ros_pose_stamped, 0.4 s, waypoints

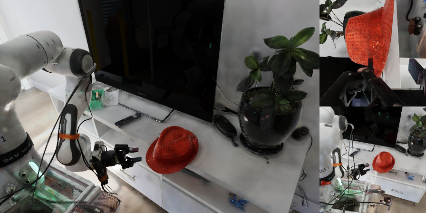R 352 -176 -8, 47 -88 9, 5 -8 -100, 56. Camera -173 -640 685, 72 44 -54, 48 -88 -8
pose: {position: {x: 0.3520, y: -0.1765, z: -0.0078}, orientation: {x: -0.165, y: 0.653, z: -0.716, w: 0.182}}
gripper: {position: 0.0562}

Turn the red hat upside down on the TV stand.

pose: {position: {x: 0.3772, y: -0.2227, z: -0.0011}, orientation: {x: -0.165, y: 0.649, z: -0.719, w: 0.183}}
gripper: {position: 0.0479}
